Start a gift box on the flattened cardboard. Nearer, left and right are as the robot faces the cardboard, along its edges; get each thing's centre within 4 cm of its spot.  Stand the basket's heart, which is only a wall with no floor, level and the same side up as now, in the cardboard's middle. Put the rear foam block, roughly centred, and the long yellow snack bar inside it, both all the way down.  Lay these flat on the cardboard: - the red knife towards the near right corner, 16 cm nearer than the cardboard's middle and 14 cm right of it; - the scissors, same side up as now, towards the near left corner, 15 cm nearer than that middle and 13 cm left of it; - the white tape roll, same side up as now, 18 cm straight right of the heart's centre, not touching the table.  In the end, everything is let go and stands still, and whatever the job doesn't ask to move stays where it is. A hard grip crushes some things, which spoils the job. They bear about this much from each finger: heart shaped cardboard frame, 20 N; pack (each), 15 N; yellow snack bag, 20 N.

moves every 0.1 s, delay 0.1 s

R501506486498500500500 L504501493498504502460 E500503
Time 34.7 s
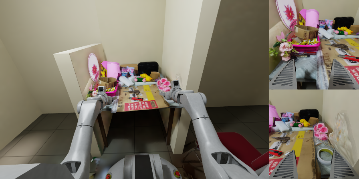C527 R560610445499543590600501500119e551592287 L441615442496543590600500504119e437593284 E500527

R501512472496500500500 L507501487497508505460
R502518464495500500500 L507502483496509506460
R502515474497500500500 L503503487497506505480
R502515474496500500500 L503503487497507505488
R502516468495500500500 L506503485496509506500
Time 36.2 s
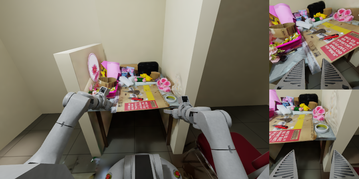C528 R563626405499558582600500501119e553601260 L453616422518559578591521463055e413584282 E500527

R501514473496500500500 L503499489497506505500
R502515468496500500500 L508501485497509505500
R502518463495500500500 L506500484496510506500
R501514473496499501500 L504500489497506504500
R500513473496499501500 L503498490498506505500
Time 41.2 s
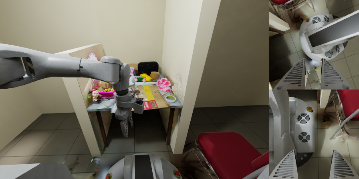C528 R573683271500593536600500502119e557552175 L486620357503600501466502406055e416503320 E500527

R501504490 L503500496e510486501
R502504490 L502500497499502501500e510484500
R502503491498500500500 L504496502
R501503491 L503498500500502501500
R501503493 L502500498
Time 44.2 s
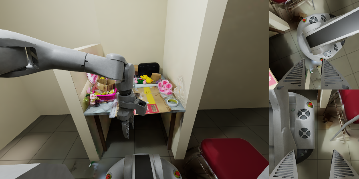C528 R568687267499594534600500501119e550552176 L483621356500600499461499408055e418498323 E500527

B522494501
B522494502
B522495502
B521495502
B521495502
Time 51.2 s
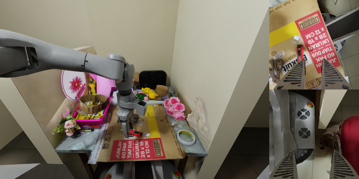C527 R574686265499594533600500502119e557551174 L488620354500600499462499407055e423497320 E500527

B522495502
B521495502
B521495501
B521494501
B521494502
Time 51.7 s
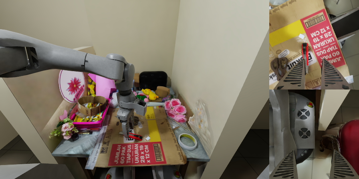C527 R576680264499594533600500502119e558545174 L489615353500600499462499407055e424491319 E500527

B521494502
B522495502
B522495502
B517496501
B512496501
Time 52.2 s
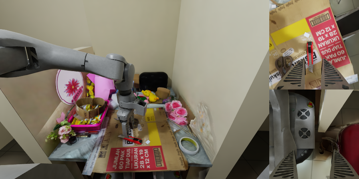C527 R570688263500594534600500501119e551553172 L485622354500600499461499408055e420499320 E500527

B507497501
hold
hold
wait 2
L501515501
L502530503
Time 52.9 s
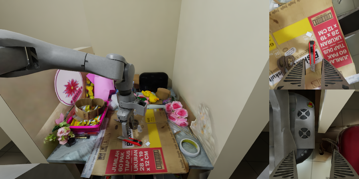C528 R573688267499594533600500503119e556554176 L486624355500600499463499407055e421500321 E500527

L503537503
L503534502
L502532500
L501524499
L500516499
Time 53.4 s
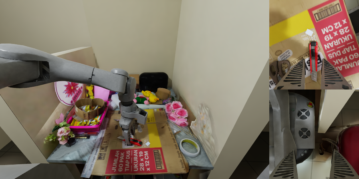C528 R573688267499594533600500503119e556554176 L487638356500600499463499407055e424509324 E500527

L500508501500501500495
L500504501500501500495
L500501501500500500490
L500501500500500500490
L500501500500500500490
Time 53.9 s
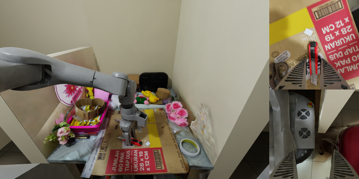C528 R573688267499594533600500503119e556554176 L487641356501600499463499407043e425511324 E500527

L500501500500500500490
L500500500500500500490
L500500501500500500490
L500500501500500500490
L500500500500500500490
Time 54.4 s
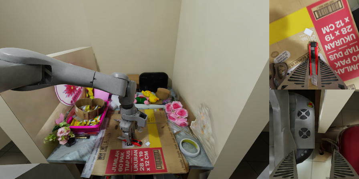C528 R573688267499594533600500503119e556554176 L487642356500600499463499407026e425511324 E500527

L500500499500500500495
L500500500500500500495
L500490500500500500495
L500480500500500500505
L499466501
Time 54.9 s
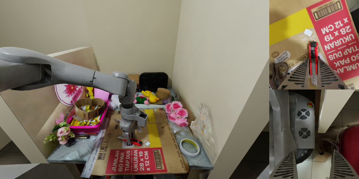C528 R573688267499594533600500503119e556554176 L487639356500600499462499407026e425510324 E500527

L499458500
L499472501
L499490501
L498499498
L499500498
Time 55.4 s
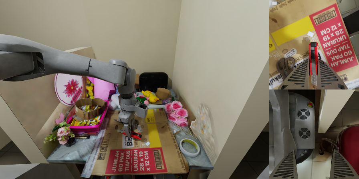C528 R573688267499594533600500503119e556554176 L487628357501600500462500407026e423503322 E500527

L499500498
L499500497
hold
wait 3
L512500492
L526499485
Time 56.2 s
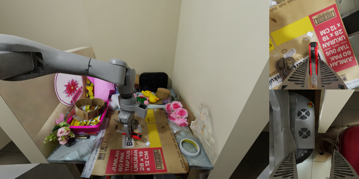C528 R573688267499594533600500503119e556554176 L487628356500600499463499407026e424503322 E500527

L533500482
L533502481
L534502480
L533501481500501499500
L533501481
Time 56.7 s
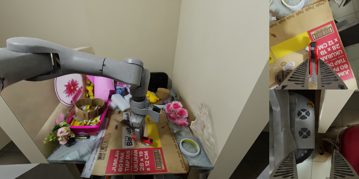C528 R573688267499594533600500503119e556554176 L502627347501600499463499407026e434505326 E500527

L533502481
L533502481500500499500e528502503
L533501481e528500501
L535499484
L534500483501501499500
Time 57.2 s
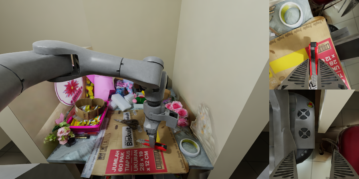C528 R573688267499594533600500503119e556554176 L518627339502600499464499407026e446507328 E500527

L532509481
L530516482e529511499
L519524487e521509499
L509527496
L505520499
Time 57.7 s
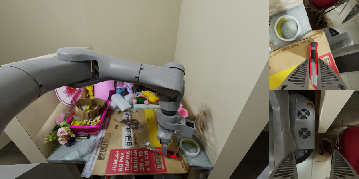C528 R573688267499594533600500503119e556554176 L529634332502600499463500407026e458512328 E500527

L505513499
L505506502501501498514e502496499
L504502502501501498513e501493499
L504498503501500499509
L503499502
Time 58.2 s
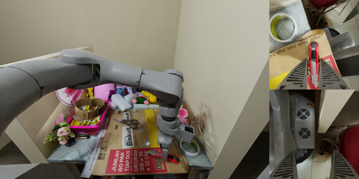C528 R573688267499594533600500503119e556554176 L530638332503600499463500407037e460513328 E500527

L503500502
L502500501
L502477501
L502454500
L499465502
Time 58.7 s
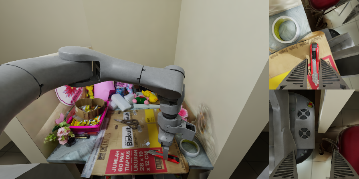C528 R573688267499594533600500503119e556554176 L531633332503600499463500407037e460511327 E500527

L497488504e499485497
L498499500e500493499
L501499503
hold
hold
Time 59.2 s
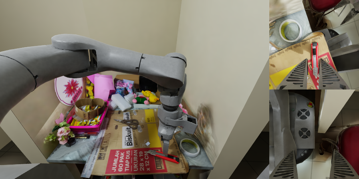C528 R573688267499594533600500503119e556554176 L530627332503600499463500407037e459504326 E500527

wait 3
L506501499499500498500e501499500
L522503495496498494500e504499499
L543503494494495489500e508498498
L560499497494492484500e511497497
L568492503495489482500e511497497
L562488510496488484500e510497497
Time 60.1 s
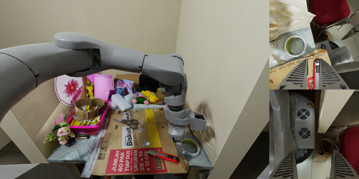C528 R573688267499594533600500503119e556554176 L549627330521597492471499404037e462503325 E500527

L541490510498492489500e508498498
L517495506499497496500e503499499
L504499501
hold
hold
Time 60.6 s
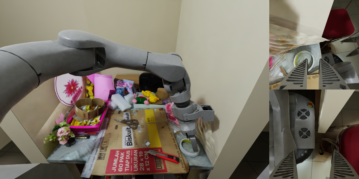C528 R573688267499594533600500503119e556554176 L563624334534594492481499402037e465503325 E500527

hold
hold
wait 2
L500515500
L501530500
L502530499
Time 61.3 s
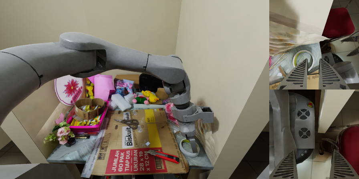C528 R573688267499594533600500503119e556554176 L563628334533594492480499402037e465505325 E500527

L503525498
L502525500
L502520500
L502513500
L502506501501500499495
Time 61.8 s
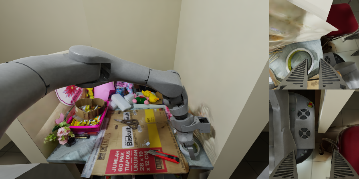C528 R573688267499594533600500503119e556554176 L563639333533594492480498402037e467512326 E500527

L501503501501499499495
L500501500500500499490
L500500499499500500490
L500500499500500500490
L500500501500500500490
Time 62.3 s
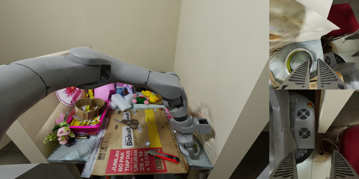C528 R573688267499594533600500503119e556554176 L564640333534594492480499402021e467513326 E500527

L499500500500500500490
L499500501500500500493
L500500501500500500495
L501500500500500500495
L500500500500500500495
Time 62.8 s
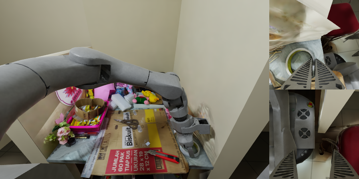C528 R573688267499594533600500503119e556554176 L563640333534594493480499402008e467513326 E500527

L500500499500500500495
L500490500500500500505
L499480500
L493466501
L487460501
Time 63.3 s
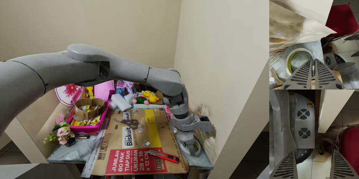C528 R573688267499594533600500503119e556554176 L563635333534594493480500402008e466510326 E500527

L490474503
L495491502
L498499499
L499499498
L499499498
L499499498
hold
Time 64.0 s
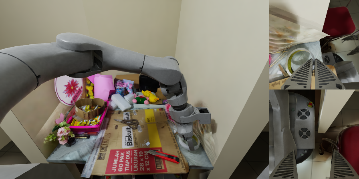C528 R573688267499594533600500503119e556554176 L561627334534594493480500402008e462504326 E500527

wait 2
L490499511500500499500
L481499523
L478499532501499498500
L479497532
L478498532501500497500
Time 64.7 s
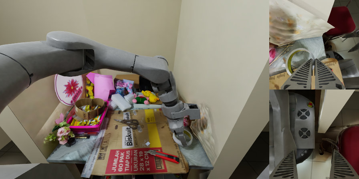C528 R573688267499594533600500503119e556554176 L553626341535593492481499402008e456503326 E500527

L480498531
L478498530
L478497532501500498500
L479498533
L480506530501499498500
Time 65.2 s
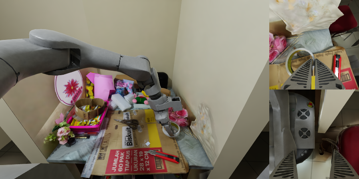C528 R573688267499594533600500503119e556554176 L542625354538592492480499402008e447502326 E500527

L481514528501500498500
L488523516
L496527506
L500522501
L501515502
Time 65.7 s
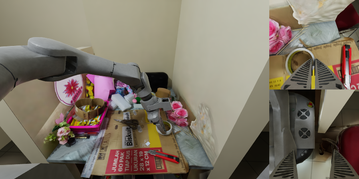C528 R573688267499594533600500503119e556554176 L536633361540591492481500402008e443507327 E500527

L501508502501500500523
L500505502501500500523
L500503502501500500515
L500503501
L500503501
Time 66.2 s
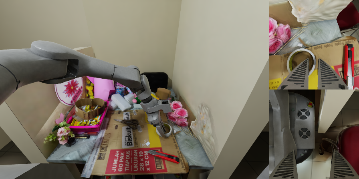C528 R573688267499594533600500503119e556554176 L536635362540591493481500402029e444509328 E500527

L500502501
L499502501
L499477502500500500531
L499453501500500500531
L501461502500500499518
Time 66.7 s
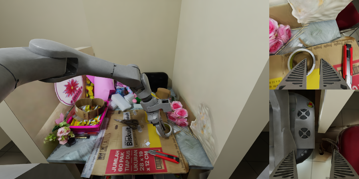C528 R573688267499594533600500503119e556554176 L536631362540591493481500402049e443507327 E500527

L500485502
L500497499
L501498498
L501498498
L501498499
L501499499
L501499499
hold
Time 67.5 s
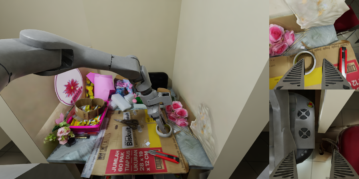C528 R573688267499594533600500503119e556554176 L536624362540591493481501402059e442502326 E500527

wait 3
L496500506501501501500e501499500
L482502522502502502500e501497499
L460504544504504504500e502495499
L438501559505506507500e502493498
L417495565506507511500e502492498
L402490561506508515500e502491497
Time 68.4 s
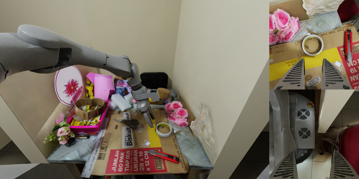C528 R573688267499594533600500503119e556554176 L515626378532594493474502403059e442500326 E500527

L399484550505508517500e501491497
L411482537504507516500e501493498
L441486523502505511500e501495499
L475492511501502505500e501498499
L493498504
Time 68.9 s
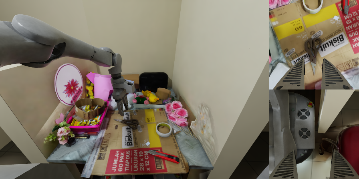C528 R573688267499594533600500503119e556554176 L476620394510599495464499407059e442497325 E500527

L497501501
L497501501
L497501501
L497501500
L498501500
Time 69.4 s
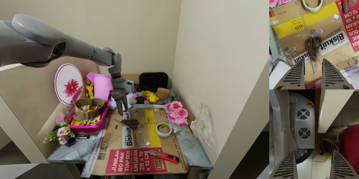C528 R573688267499594533600500503119e556554176 L475619395509600496464499407059e443497325 E500527

hold
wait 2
L499515501
L499530501
L500540500
L502529499
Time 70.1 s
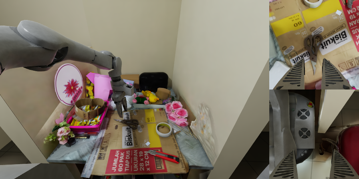C528 R573688267499594533600500503119e556554176 L474626396508600496464499407059e443501326 E500527

L502529498
L502534500
L502527498
L502518497
L502514499
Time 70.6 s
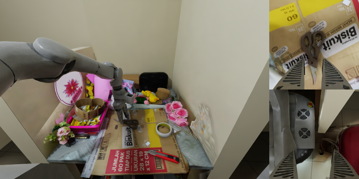C528 R573688267499594533600500503119e556554176 L473639395508600496464499407059e445510328 E500527

L502510500500501499495
L502504500500501499495
L502501500500501499492e504498500
L502501500500500499492e504498500
L504499500500500499492
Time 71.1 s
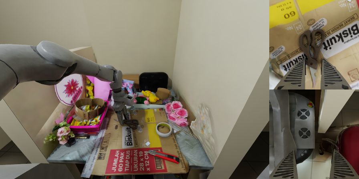C528 R573688267499594533600500503119e556554176 L473643395508600496464499407050e446512328 E500527

L504499500500500499492
L502500500500500500492
L501501500500500500492
L500501500500500500492
L500500500500500500492
